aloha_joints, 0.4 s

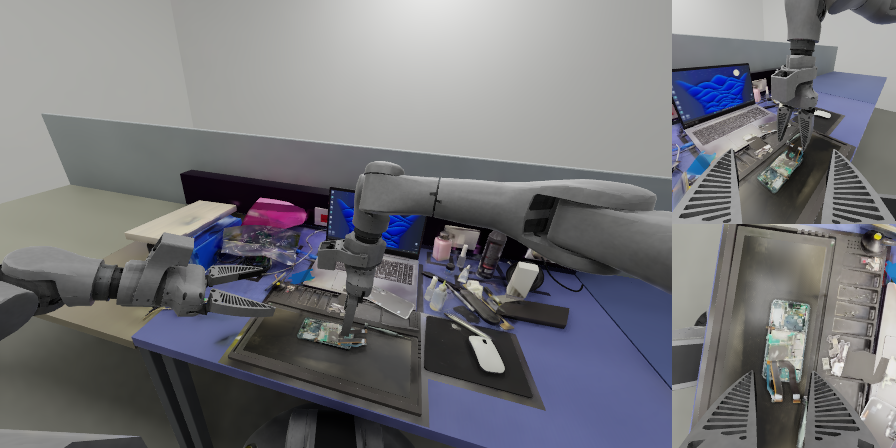R joints -4 -23 -89 -92 19 -72 63, 256 -16 77, 1 10 -99, 100 -10 -1, 71. L joints 106 54 -21 -115 -40 20 -61, 200 170 205, 39 -85 -35, -91 -42 1, 119. Base. Camera -238 27 594, 89 0 -46, 2 -100 5
[1.848, 0.939, -0.360, -2.006, -0.692, 0.352, -1.061, 0.99, -0.062, -0.409, -1.554, -1.606, 0.335, -1.265, 1.098, 0.59, 0.000, 0.000, 0.000]

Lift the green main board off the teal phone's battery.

[1.848, 0.939, -0.360, -2.006, -0.692, 0.352, -1.061, 0.99, -0.015, -0.236, -1.658, -1.423, 0.393, -1.247, 1.079, 0.60, 0.000, 0.000, 0.000]
